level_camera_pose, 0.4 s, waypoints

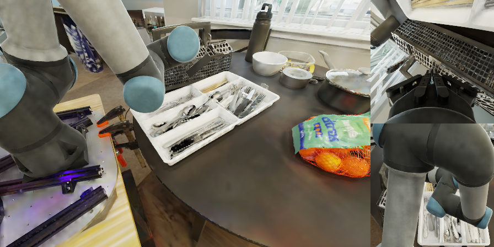R 1 218 643, 3 37 93, -79 58 -21, 3. Camera 382, -2 70 71, 100 3 0
R500555411503537593421558479003

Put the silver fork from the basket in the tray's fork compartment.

R497518399503540591419555478000
